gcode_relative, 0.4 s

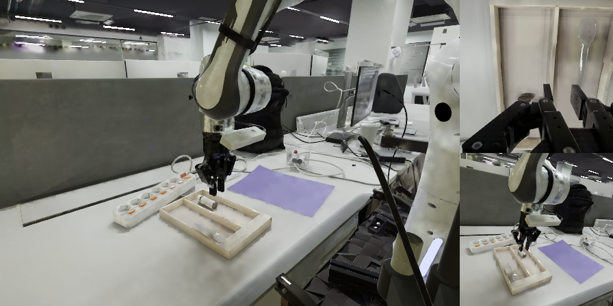R 461 131 106, 0 0 -100, -11 99 0, 28. Camera -6 516 407, 70 -65 -31, -68 -73 0

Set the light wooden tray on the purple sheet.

G91 G1 X29.4 Y2.9 Z-47.3 A0.0 B0.0 C0.0 S27.9
